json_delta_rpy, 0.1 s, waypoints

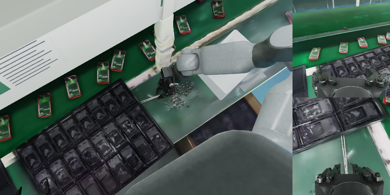R 422 -258 18, 8 34 -94, 97 -25 0, 27. L 302 321 224, 79 -24 -57, -29 -96 1, 89. Camera 114 -9 1080, 29 -17 -94, -51 -86 0

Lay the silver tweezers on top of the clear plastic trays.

{"right": {"position": {"x": 0.5, "y": -1.2, "z": -5.1}, "rotation": {"roll": -0.3, "pitch": 0.3, "yaw": 0.4}, "grip": 0.29}}
